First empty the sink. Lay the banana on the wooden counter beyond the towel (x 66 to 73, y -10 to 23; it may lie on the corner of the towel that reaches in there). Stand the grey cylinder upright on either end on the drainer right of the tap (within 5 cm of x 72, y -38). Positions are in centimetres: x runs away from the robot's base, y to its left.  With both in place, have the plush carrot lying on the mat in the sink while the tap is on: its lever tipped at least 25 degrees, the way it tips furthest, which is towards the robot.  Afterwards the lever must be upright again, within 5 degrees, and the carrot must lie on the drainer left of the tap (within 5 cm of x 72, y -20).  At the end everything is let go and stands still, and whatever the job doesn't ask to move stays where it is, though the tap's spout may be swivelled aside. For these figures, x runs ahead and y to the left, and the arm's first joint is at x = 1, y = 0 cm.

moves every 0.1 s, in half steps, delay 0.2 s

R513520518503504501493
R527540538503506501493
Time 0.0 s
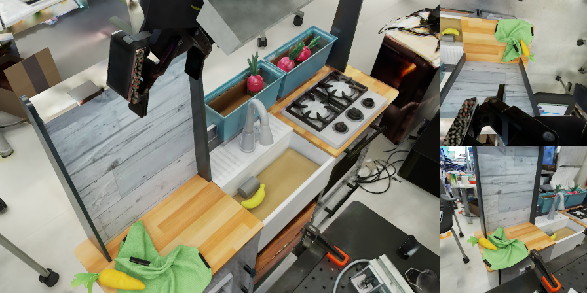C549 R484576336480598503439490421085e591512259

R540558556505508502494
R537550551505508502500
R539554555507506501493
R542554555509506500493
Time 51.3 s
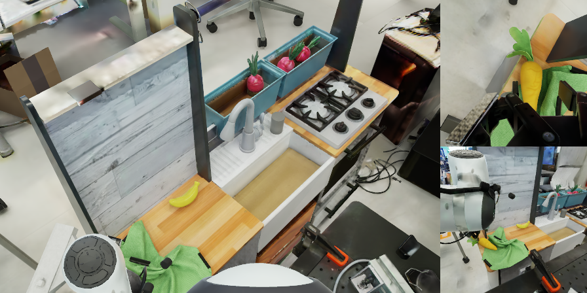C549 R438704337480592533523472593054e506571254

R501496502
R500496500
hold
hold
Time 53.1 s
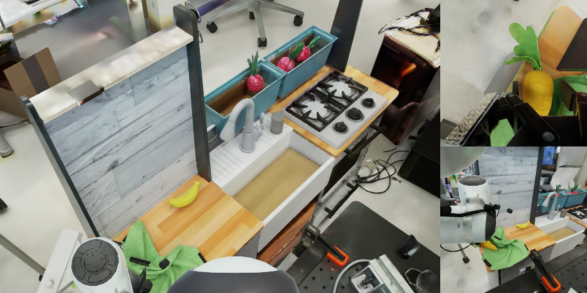C549 R435719342480593531522474594054e503584262

R494510507
R498512505
R501512506
R501512506504498500460
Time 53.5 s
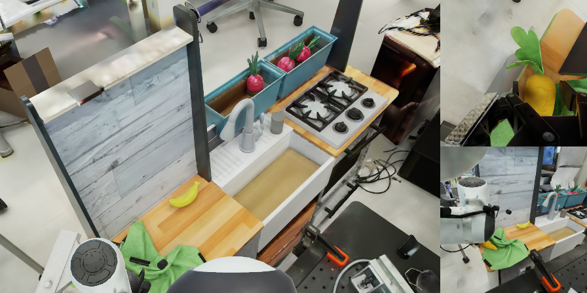C549 R434720342479593530521474594054e502586262

R501508506504498500460
R499504503503498501460
R498500501503498501460
R497498499500498500468
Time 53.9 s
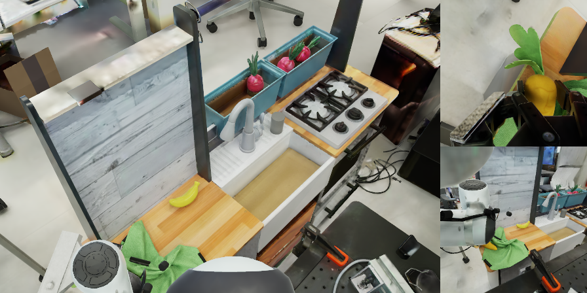C549 R434721343479593532521473594037e502587263

R499498498500500500471
R500498500498500501471
R502498499498500501471
hold
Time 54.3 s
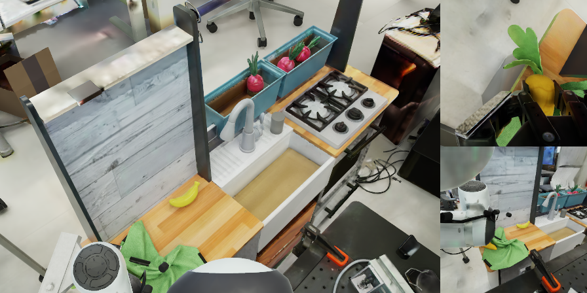C549 R434722343479592532520472594029e502587263

hold
hold
hold
R518458478495488498490
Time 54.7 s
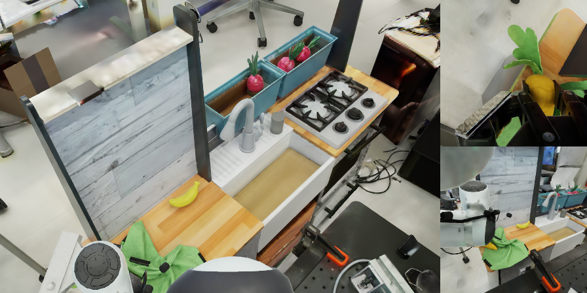C549 R434722343479592532520472594029e502586263

R535418461492476497490
R566390462488464497490
R591370468482456495490
R605392492482458495490
R610420517482462495490
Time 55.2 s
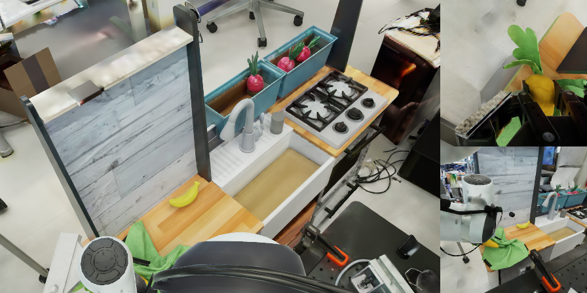C549 R437716341476593529508472596029e504578267

R610452532484466494490
R588478522488476494490
R584494518488478494490
R580502515487476495490
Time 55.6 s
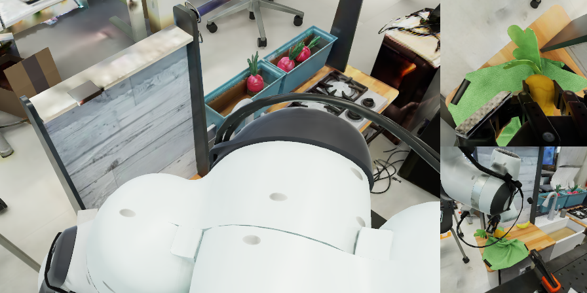C549 R447704345473594519492477597029e510560281

R585504521487474495490
R570500518488480497490
R574498525486480498490
R576496526486478498490
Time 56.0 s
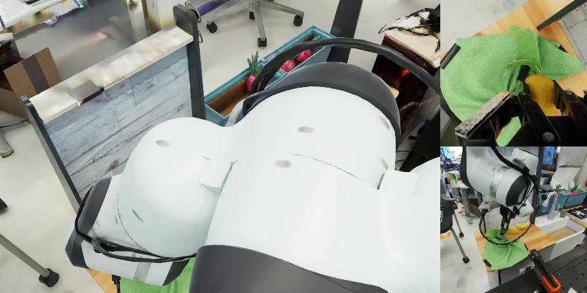C549 R459704353473595513478481596029e515556291

R585496530485474496490
R573496523487480495490
R579496527487478495490
R582498528487476495490
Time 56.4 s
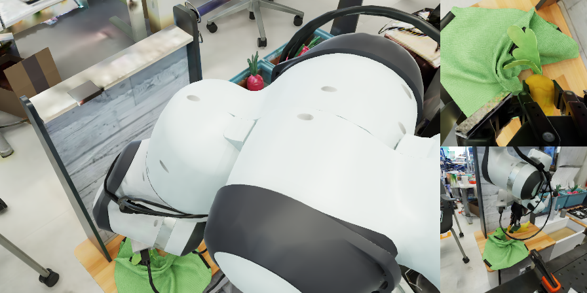C549 R468704360472596507468484593029e519554298

R591500532486474493490
R579500522488480494490
R581498526488480494490
R581498526486476493490
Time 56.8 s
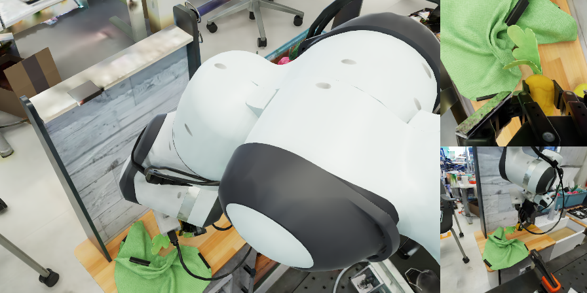C549 R477704367472596501458487590029e523553303

R588498531486474493490
R574498525488480493490
R576500530488480494490
R578502534486478493490
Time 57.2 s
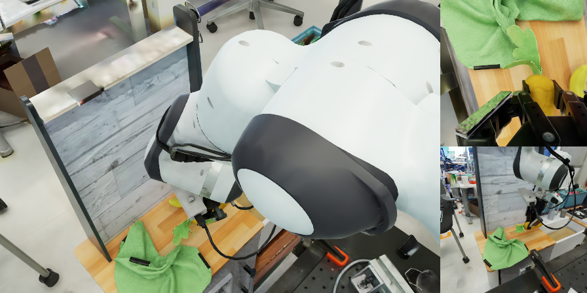C549 R485704373474596496449490585029e526553308

R585504539486474493490
R573508532488480493490
R575516537488482493490
R579526540489482492490
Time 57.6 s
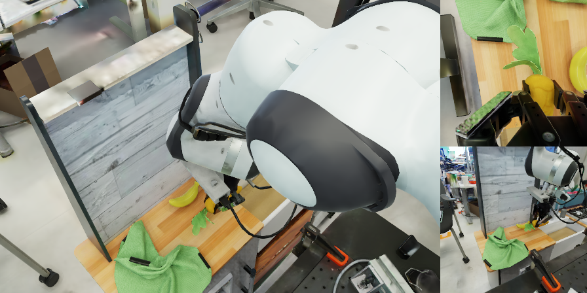C549 R494703379475596490440493579029e530553313

R584532547489480490490
R573532536489484490490
R574536540491490491490
R574540545491494491490
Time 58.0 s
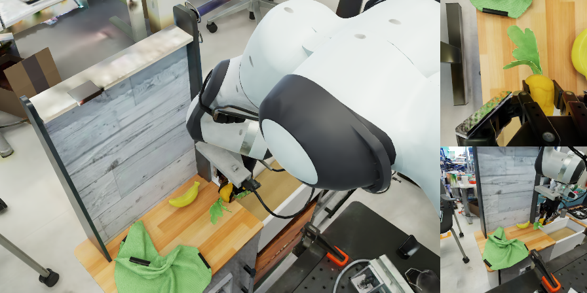C549 R503703387476596486433494574029e534554318

R580544548493496490490
R569540538491498491490
R572542539491498491490
R573544543491498491490
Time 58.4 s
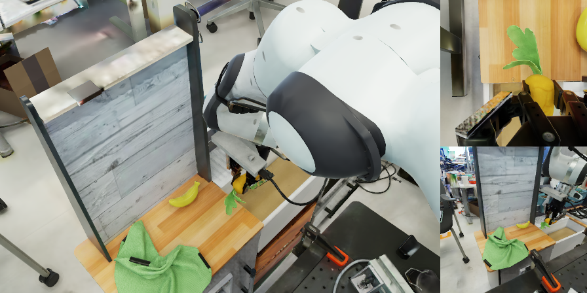C549 R513706396476596484430495571029e537559324

R579548549493498490490
R566544537493498490490
R567550539491498491490
R567558539491498491490
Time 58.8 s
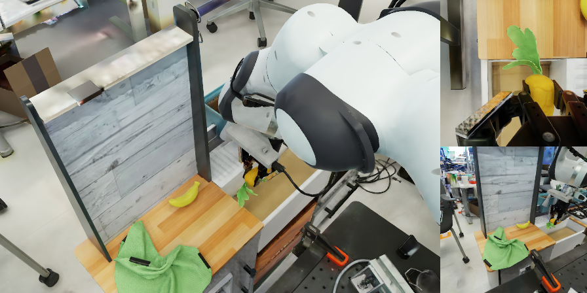C549 R521710404476596484430494571029e540565329

R572564545491498491490
R564558532491498491490
R556572524491498491490
R546586518491498491490
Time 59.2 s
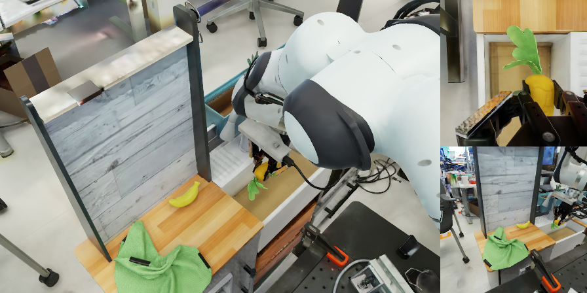C549 R528715412476596484430494571029e544572334

R541600516490496489490
R532590507491496491490
R527590501491498491490
R522582496491498491490
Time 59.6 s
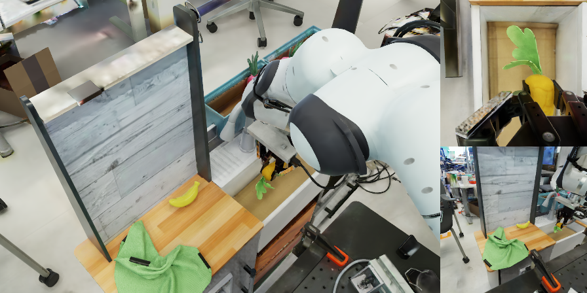C549 R533723417476596484430495571029e548581338

R517576494491498491490
R516568492491500491490
R517562490491500491490
R516554488491500491490
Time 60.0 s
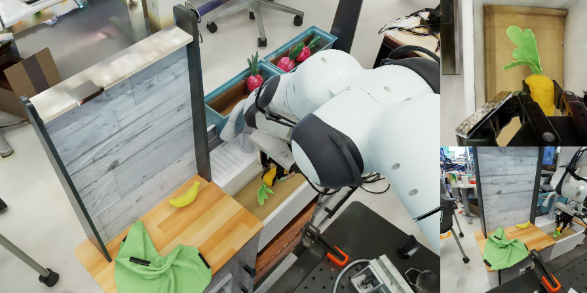C549 R535732418477596484429495571029e550590340

R516548488491502491490
R517542485491502491490
R516538483491502491490
R516536482490502489490
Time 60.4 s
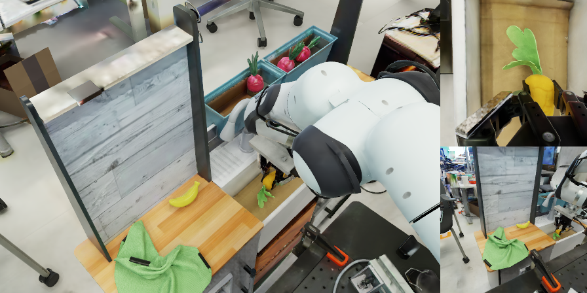C549 R535737419476596484429494570029e551596341

R515538480490502489490
R515536480490502489490
R516532477490502489490
R516526477490504489490
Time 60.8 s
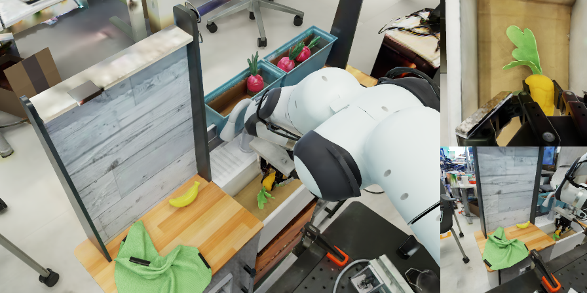C549 R535740420476596484429494570029e552599341

R516522477490504489490
R517520479490504489490
R517520479490504489490
R515518480491504491490
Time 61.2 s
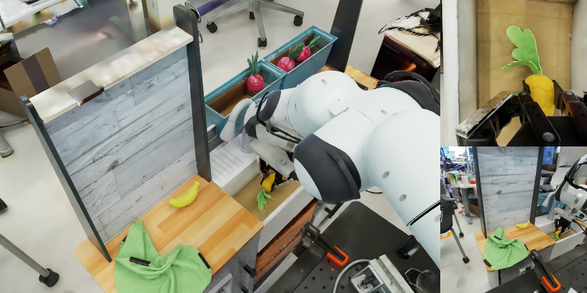C549 R535741420477596484429494570029e552600341

R511514486493502494490
R507506492496502495490
R504500500
R503498501
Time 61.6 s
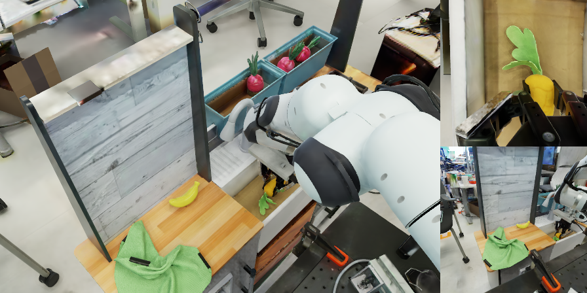C549 R537744417480596481429499571029e552602341

hold
hold
hold
hold
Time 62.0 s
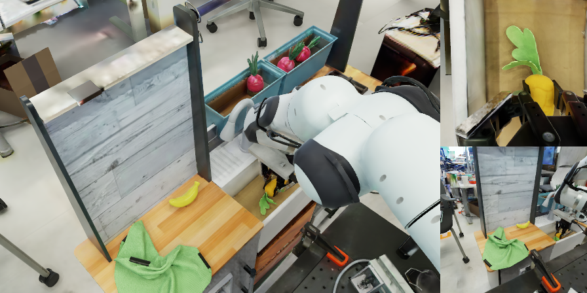C549 R537744417480596480430500571029e552602341

hold
R499500498500498500526
R499500498500500500526
R500500500500500500526
R500498500500500500518
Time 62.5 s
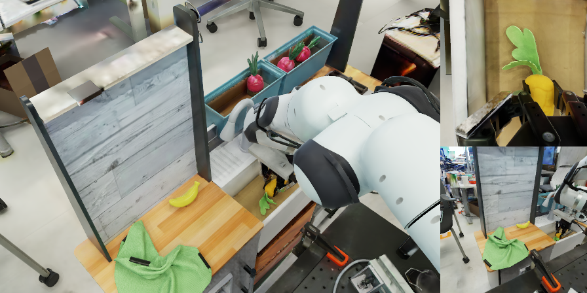C549 R537744417481596480429500571029e552602341

R500498500500500500510
hold
hold
hold
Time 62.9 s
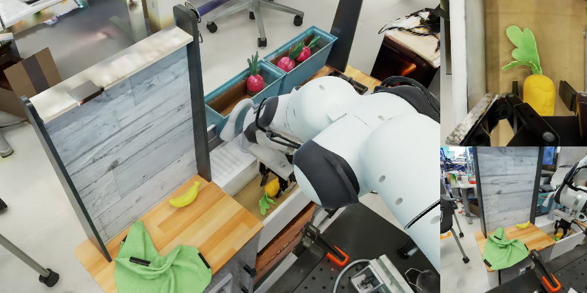C549 R537744417481596480429500571054e552602341

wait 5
R509456509
R519414517
R521390521513500509500
R522380518525500519500
R519384511534498526500
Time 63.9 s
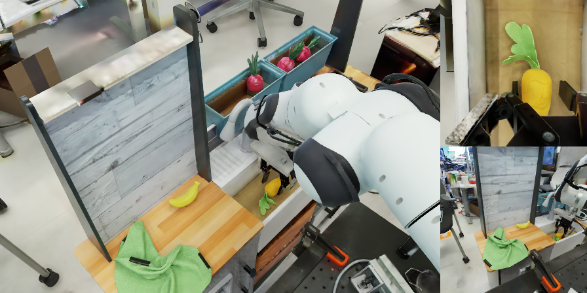C549 R538740420481597481429500571054e552599341

R516392506539498530500
R506396513541498531496
R499394525544498532500
R488392545546498531491
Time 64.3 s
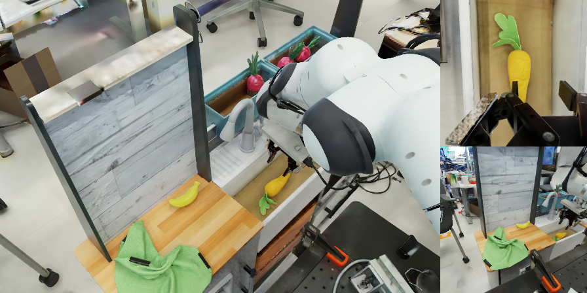C549 R541725427471596497431482570054e554584342

R483390561545496530495
R481390571546496527490
R481394577548498526495
R483398581548500526490
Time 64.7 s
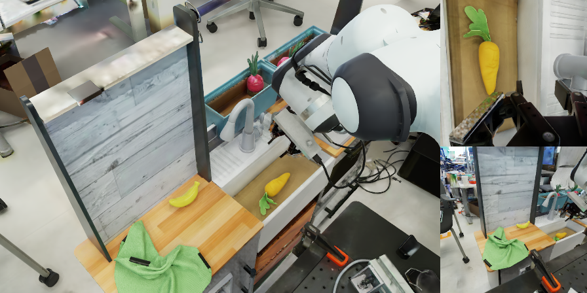C549 R539712435456588516436457563044e562573342

R484400583548500526494
R477448573535500517495
R471494560523500507500
R474520539512502501500
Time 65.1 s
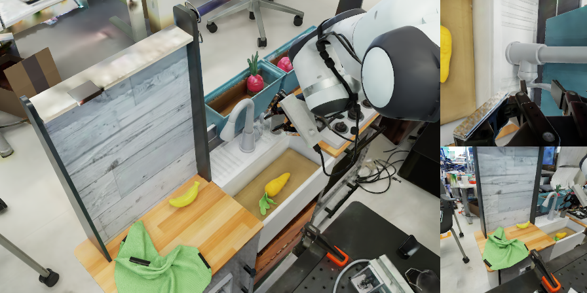C549 R535698447444576533443435551035e569569343

R472538529508502498500
R480544527507502497500
R492534526506504495500
R500522524506504495500
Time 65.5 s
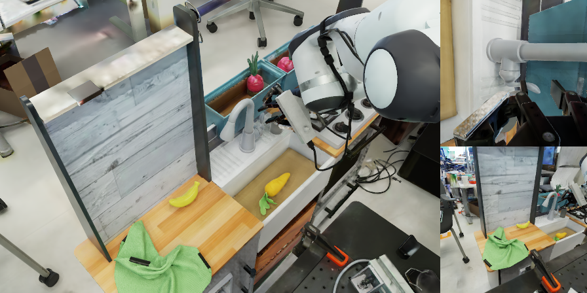C549 R530697451440572536445431547034e570572344

R505512520506506495500
R508506516505506496500
R509506514505506496500
R508506512505506496500
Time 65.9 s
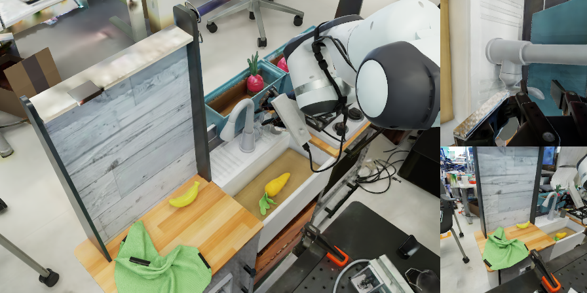C549 R528700453440572536445431546034e569576345

R517512499504504498500
R523516487
R524516484
R527512478
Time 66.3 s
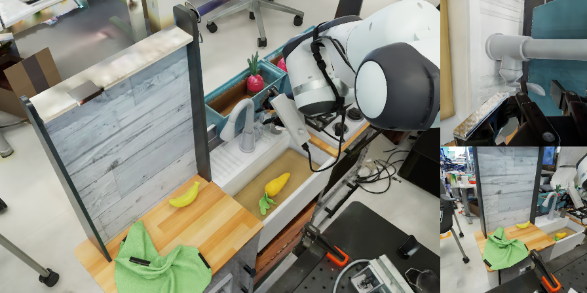C549 R529701454442572539445431547034e569577345

R526506476
R527508472
R526508470
R528510467
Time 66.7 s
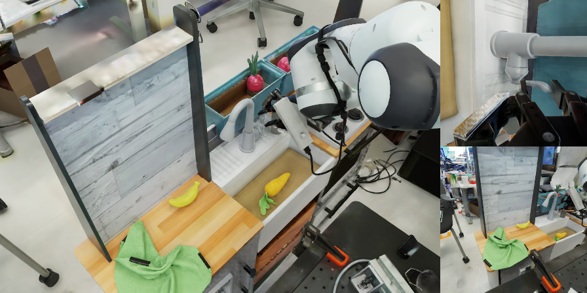C549 R531702453442571540446430546034e571577345

R529512464
R527510463
R521506466
R515498471
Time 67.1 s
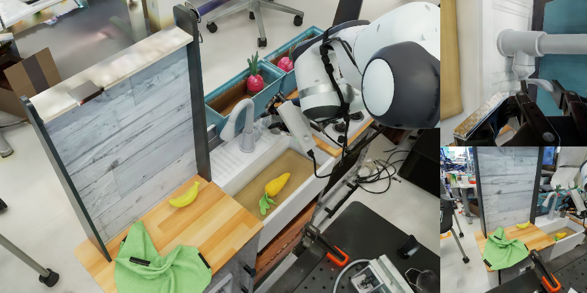C549 R534704452442571540446430547034e572577345

R509494478
R506490480
R505488482
R505488482
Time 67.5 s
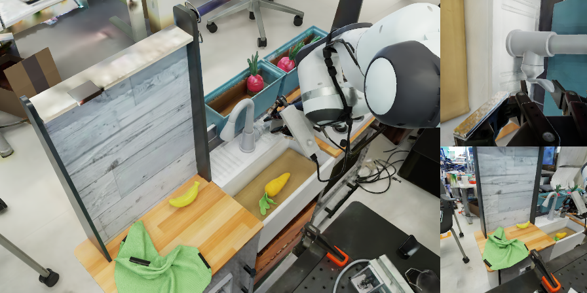C549 R535706450443572540445431547034e573577346

R505488482
R506488484
R505488487
R503488492
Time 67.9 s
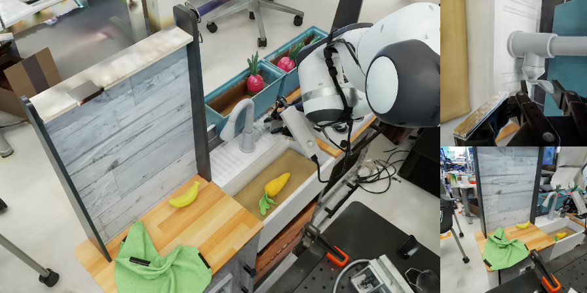C549 R535706449443572539445430547034e573577345

R500492496
R497496499
hold
R499504503
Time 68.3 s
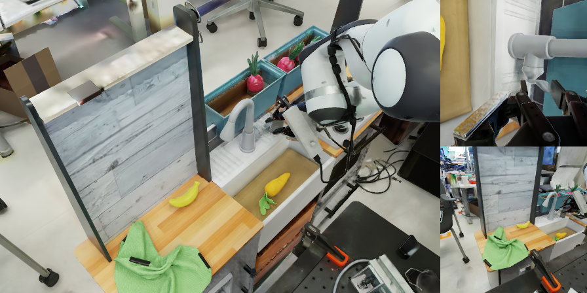C549 R536704448442572539445430546034e574574345

R500504504
R500504504
R500504504
R500504504
R500504504
R500504504
R500504504
R486486518
R472470529
R467468533
R466474527
R474484519
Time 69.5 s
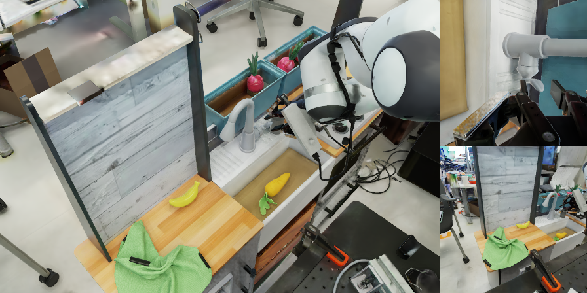C549 R535702450442571540445430545034e574574345

R484492512
R486496513
R486498513
R485500516
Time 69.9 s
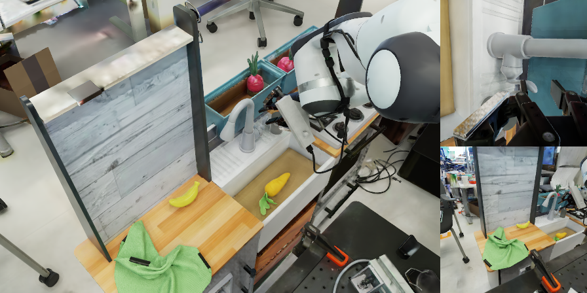C549 R531698452441570540446429545034e572574345

R488502512
R491506509
R494508505
R495508504
